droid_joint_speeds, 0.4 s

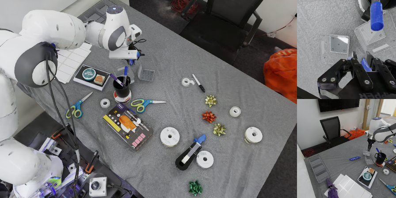R joints 12 32 -4 -104 -6 139 -20, 663 75 142, 8 -10 -99, -51 85 -13, 28. Camera 193 -443 1052, 35 29 -89, 64 -77 0

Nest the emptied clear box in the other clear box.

[-0.01, 0.14, -0.05, 0.19, -0.01, -0.05, 0.13, 0.68]
